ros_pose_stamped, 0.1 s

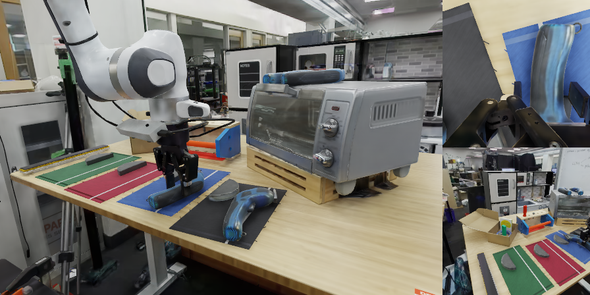R 445 17 31, 0 0 -100, 22 98 0, 52. Camera -16 -410 305, 81 52 -28, 53 -85 -5
pose: {position: {x: 0.4445, y: 0.0169, z: 0.0312}, orientation: {x: -0.109, y: -0.994, z: 0.001, w: 0.002}}
gripper: {position: 0.0523}

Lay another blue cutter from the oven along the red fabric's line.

pose: {position: {x: 0.4470, y: 0.0154, z: 0.0816}, orientation: {x: -0.123, y: -0.992, z: 0.001, w: 0.002}}
gripper: {position: 0.0529}
